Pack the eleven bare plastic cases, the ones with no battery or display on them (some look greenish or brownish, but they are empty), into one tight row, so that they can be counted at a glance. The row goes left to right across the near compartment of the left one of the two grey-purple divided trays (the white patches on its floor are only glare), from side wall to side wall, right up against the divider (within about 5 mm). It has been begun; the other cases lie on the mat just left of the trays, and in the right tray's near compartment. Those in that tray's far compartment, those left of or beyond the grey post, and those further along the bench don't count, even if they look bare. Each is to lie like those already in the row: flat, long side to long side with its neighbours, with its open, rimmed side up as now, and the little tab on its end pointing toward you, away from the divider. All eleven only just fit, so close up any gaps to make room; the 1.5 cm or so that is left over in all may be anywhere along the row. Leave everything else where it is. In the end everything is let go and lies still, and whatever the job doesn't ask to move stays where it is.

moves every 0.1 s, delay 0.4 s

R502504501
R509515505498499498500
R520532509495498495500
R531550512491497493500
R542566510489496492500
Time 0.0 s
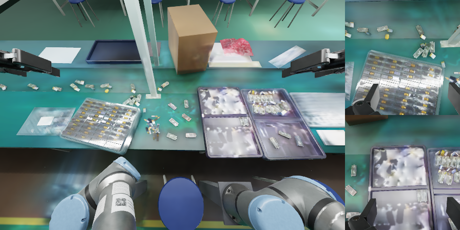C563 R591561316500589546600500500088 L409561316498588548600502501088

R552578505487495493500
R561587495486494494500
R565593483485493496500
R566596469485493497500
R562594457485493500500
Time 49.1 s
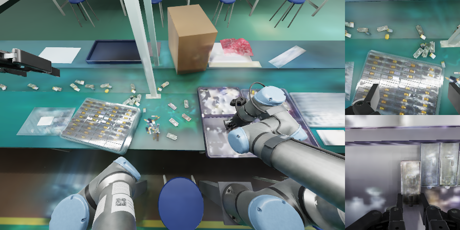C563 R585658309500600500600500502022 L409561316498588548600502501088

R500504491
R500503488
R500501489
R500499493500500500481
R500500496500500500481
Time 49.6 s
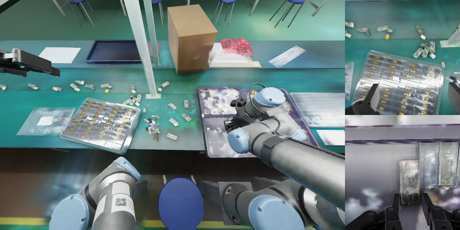C563 R586659308500600500600500503030 L409561316498588548600502501088

R500500504500500500482
R499500510
R499500510
R500500510
R500500510
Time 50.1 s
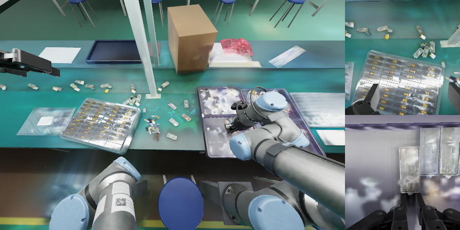C563 R586659305500600500600500503011 L409561316498588548600502501088

R500500511
R499500507
R500500506
R500500504
R500500503
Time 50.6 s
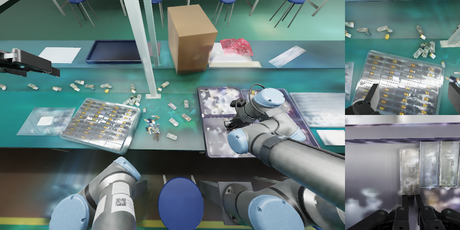C563 R585659310500600500600500502011 L409561316498588548600502501088

R500496499
R500491497
R500486497
R499485499
R499485500500508500528
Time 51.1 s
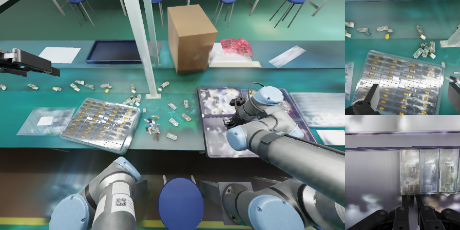C563 R585659311500600500600500502011 L409561316498588548600502501088

R499485500500516500528
R500490501500514500527
R500495501500506500514
hold
hold
